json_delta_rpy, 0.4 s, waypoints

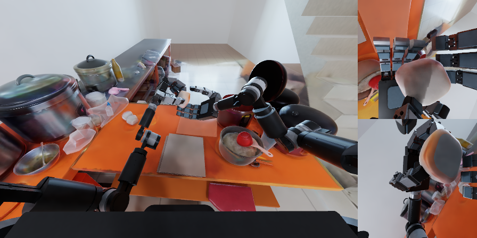R 612 -46 344, 3 87 50, 3 -50 87, 114, tips -109 -41 144, -161 -172 131, -134 -193 131, -109 -213 122. L 616 -21 340, -4 -86 -50, 100 -2 -5, 40, tips -105 60 136, -120 126 130, -88 137 131, -57 144 123. Base. Camera 37 1 686, 75 0 -66, 0 -100 0

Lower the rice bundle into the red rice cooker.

{"right": {"position": {"x": 7.6, "y": 5.5, "z": -8.6}, "rotation": {"roll": -0.4, "pitch": 0.3, "yaw": -0.4}, "grip": 0.58, "thumb": {"thumb_x": 0.0, "thumb_y": -13.1, "thumb_z": -5.9}, "index": {"index_x": 30.8, "index_y": 35.1, "index_z": 7.1}, "middle": {"middle_x": 34.4, "middle_y": 42.4, "middle_z": 6.8}, "ring": {"ring_x": 32.2, "ring_y": 42.5, "ring_z": 7.6}}, "left": {"position": {"x": -2.7, "y": -1.2, "z": 3.5}, "rotation": {"roll": -0.7, "pitch": 0.0, "yaw": -0.7}, "grip": 0.34, "thumb": {"thumb_x": 0.3, "thumb_y": -0.7, "thumb_z": 0.5}, "index": {"index_x": 0.0, "index_y": 0.2, "index_z": 0.7}, "middle": {"middle_x": 0.1, "middle_y": -0.1, "middle_z": 0.3}, "ring": {"ring_x": -0.3, "ring_y": 0.4, "ring_z": 0.1}}}
